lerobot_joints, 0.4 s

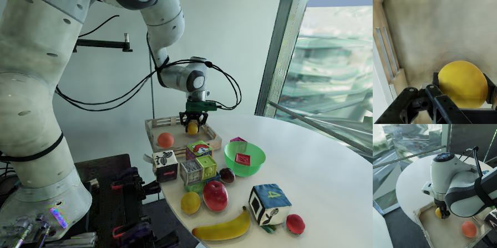R joints 11 31 16 -117 -13 145 -42, 516 275 33, -4 0 -100, -98 20 4, 55. Camera 189 -449 493, 33 82 -47, 93 -36 4
{"j1.pos": 11.2, "j2.pos": 31.0, "j3.pos": 16.2, "j4.pos": -117.4, "j5.pos": -12.8, "j6.pos": 144.8, "j7.pos": -42.2, "grip.pos": 63}

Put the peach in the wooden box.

{"j1.pos": 12.0, "j2.pos": 32.1, "j3.pos": 16.1, "j4.pos": -115.5, "j5.pos": -15.4, "j6.pos": 145.8, "j7.pos": -39.2, "grip.pos": 18}
